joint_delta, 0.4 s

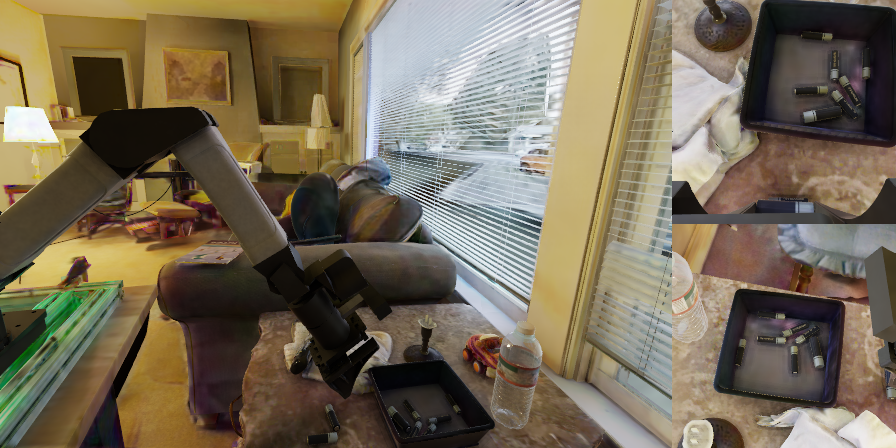R joints -4 140 81 2 -7 -5, 495 -21 80, 54 7 -84, 7 -100 -5, 48. Camera 347 -487 500, 27 93 -26, 96 -27 3

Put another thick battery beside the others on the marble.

R531507360705543552494
